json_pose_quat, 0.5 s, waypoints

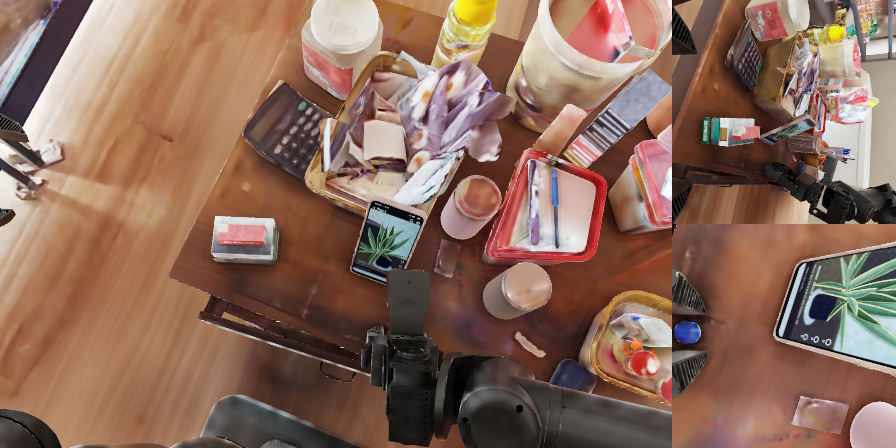R 291 -72 14, 31 11 -94, 34 -94 0, 31. L 291 418 205, 32 -88 -34, -94 -35 0, 94. Camera 195 -18 851, 26 10 -96, 36 -93 0
{"right": {"position": [0.291, -0.072, 0.014], "rotation": [0.030, -0.971, -0.171, -0.167], "gripper": 0.031}, "left": {"position": [0.291, 0.418, 0.205], "rotation": [0.329, 0.672, -0.468, 0.470], "gripper": 0.094}}

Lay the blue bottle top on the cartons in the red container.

{"right": {"position": [0.293, -0.070, 0.014], "rotation": [0.029, -0.970, -0.171, -0.168], "gripper": 0.032}, "left": {"position": [0.290, 0.418, 0.204]}}
